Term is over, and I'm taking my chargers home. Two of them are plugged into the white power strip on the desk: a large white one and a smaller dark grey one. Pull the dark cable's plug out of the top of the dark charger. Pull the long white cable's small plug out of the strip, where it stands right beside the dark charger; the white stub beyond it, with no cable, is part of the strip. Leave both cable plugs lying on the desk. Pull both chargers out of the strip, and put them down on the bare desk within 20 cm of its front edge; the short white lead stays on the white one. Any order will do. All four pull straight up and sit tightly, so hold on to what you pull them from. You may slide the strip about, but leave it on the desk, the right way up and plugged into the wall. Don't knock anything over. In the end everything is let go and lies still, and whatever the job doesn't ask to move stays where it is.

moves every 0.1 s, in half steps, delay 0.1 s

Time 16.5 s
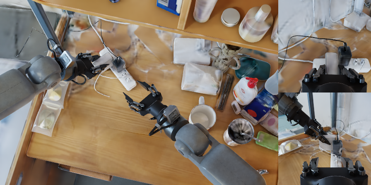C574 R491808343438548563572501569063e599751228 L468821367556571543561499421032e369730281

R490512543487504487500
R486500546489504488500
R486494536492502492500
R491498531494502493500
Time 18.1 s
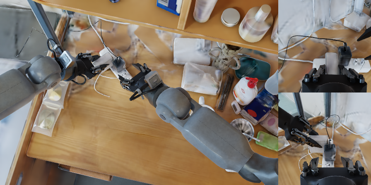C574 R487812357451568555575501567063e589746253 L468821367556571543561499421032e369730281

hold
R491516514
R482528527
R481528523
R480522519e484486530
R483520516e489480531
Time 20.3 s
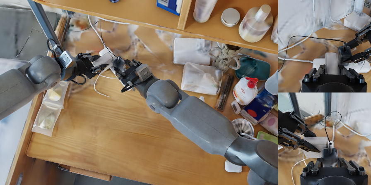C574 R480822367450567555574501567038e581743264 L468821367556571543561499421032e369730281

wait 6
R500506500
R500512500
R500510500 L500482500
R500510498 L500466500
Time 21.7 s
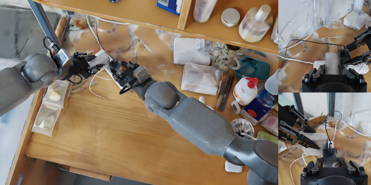C574 R478822365448566554573502568038e581743264 L465815365555572542560500420032e366726279

R515510505 L475466456511518502490
R511508502 L486470450513522501490
R511508502 L488470441517524502490
R511508502 L492478447515520503490
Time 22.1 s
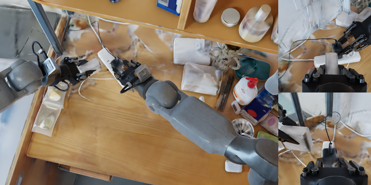C574 R479822366449566555574501567037e581742265 L457810356558571541549510414032e359719272

R511508502 L522484446515524503490
R511508502 L546488440517530502490
R511508502e502486510 L542490451512522499490
R511508502e502484510 L543492455511520502490
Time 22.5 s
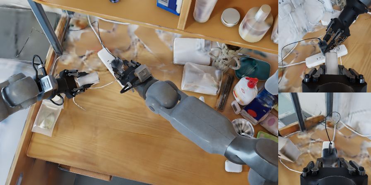C574 R479822366449566555574501567037e581742265 L458810345561570538534521408032e355715268

R511508502 L550492451517524504490
R509508502 L549492454513522501490
R508508500 L552494449513522501490
R508508500 L556492448517526502490e503520497
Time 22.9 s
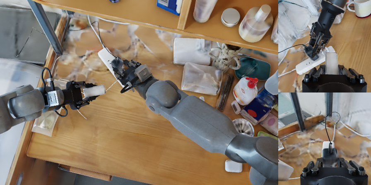C574 R479822366449567555574501567037e581740266 L463811336562570536520531407032e355715267

R508508500 L554492450510522500490e505520497
R508508500 L553492453511522502490
R508508500 L554492450517526504490
R508508500 L552492451512522499490
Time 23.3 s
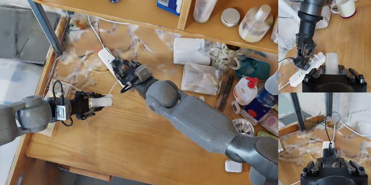C574 R479822366449567555574501567037e581740266 L470813327564570533503540409032e356718267

R508508500 L552494449512522499490
R508508500e502488508 L555494446515526503490
R508508500e502486510 L551492447511522502490
R508508500 L550492449513522501490
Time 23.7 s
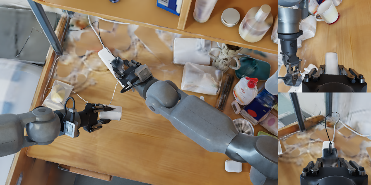C574 R479822366449566555574501567037e582739266 L478815317565570529487548413032e357721269

R508508500 L553494445515526503490
R508508500 L549494447511522502490
R506508501 L548494450511522502490e513528503
R506508501 L553494445515526503490e518534506
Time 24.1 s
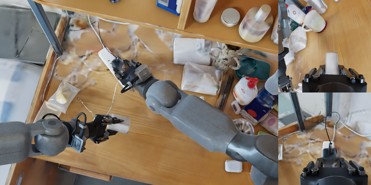C574 R479822366449566555574501567037e582739267 L484816308566571526472555421032e360724270

R508508500 L550492449511522502490
R508508500 L546492452511522502490
R506508501 L549494447515524503490
R506508501 L540490462508516500490
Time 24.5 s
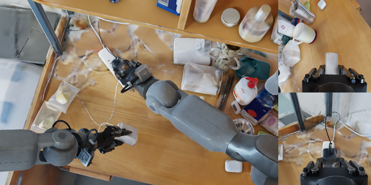C574 R479822366449566555574501567037e582739267 L491818298566572523457560433032e363729272

R506508501 L523488482532540507490
R506508501 L513486501563570516490
R506508501 L512490497570580521490e504488516
R506508501 L510492498573580522490e502492510
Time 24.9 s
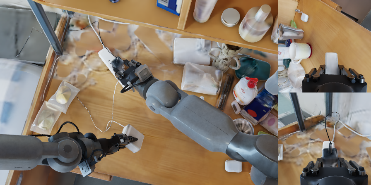C574 R479822366449566555574501567037e582739267 L494817295567571521433570475032e365728276

R506508501 L506494499573576522490
R506508501 L506494499570578521490
R506508501 L506494499571578522490
R506508501 L503494503573578522490
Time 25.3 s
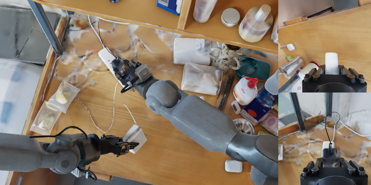C574 R479822366449567555574501567037e582739267 L495816295567571521431550552032e365726279

R506508501 L506494499573578522490
R506508501 L505496503573576522490e505490511
R506508501 L506518501540544513490e507510504
R506508501 L503536505509508504490
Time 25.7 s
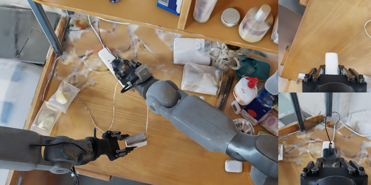C574 R479822366449567555574501567037e582739267 L496816294567571520468503595032e366723282

R506508501 L505530505
R506508501e500488508 L505522505
R506508501e500488508 L507520504
R506508499 L507518503
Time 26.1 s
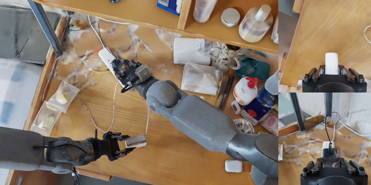C574 R479822366449566555574501567037e582738267 L495823295567571521469501595032e368726282

R506508499 L507514504
R506508499 L507510504
R506508499 L507506503
R506508499 L507500503
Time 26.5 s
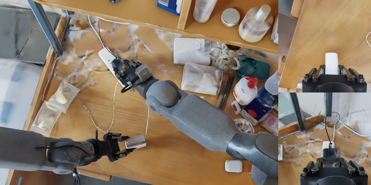C574 R479822367449566555574501567037e582737268 L495827295567572521469501595032e369728283

R506508499 L509500504
R506508499 L509502504
R506508499 L509504502
R506508499 L509504502
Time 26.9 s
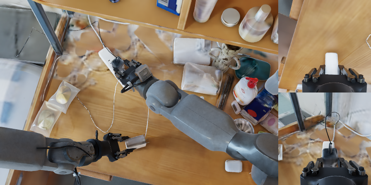C574 R479822367449566555574501567037e582737268 L495828295567571521469501595032e370728283

R506508499 L509500502
R506508499 L507496504502502500524
R506508499 L507496503502502500524
R506508499 L507496503502500500521
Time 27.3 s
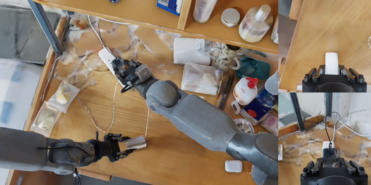C574 R479822367449566555574501567037e582737268 L495829295567571521470501595041e370729283

R506508499 L507494504502500500507
R506508499 L507494503
R506508499 L505496503
R506508499 L505496503
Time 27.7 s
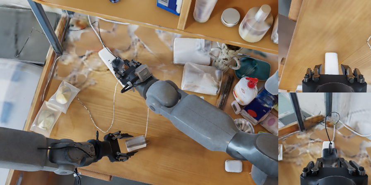C574 R479822367449566555574501567037e582737268 L496829295567571521470500595055e371729283

R506508499 L502496501
R506508499
R506508499
R506508499
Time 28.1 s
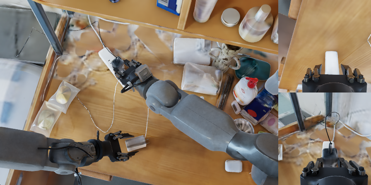C574 R480822367449566555574501567037e582737268 L496828295567571521470500595055e370728282

R506508499
R506508499
R506508499
R506508499
R506508499
R506508499 L476480493
R506508499 L451458485
R506508499 L428444484499504504488
R506508499 L418436484498508509488
R506508499 L431460514502516518492
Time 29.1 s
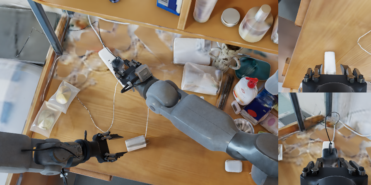C574 R480822367449566555574501567037e582737268 L485820293566573520472499596049e362719277

R506508499 L450486532502522526500
R506508499 L460496550505522530500
R506508499 L459498555505522530500
R506508499 L461502552505524530500
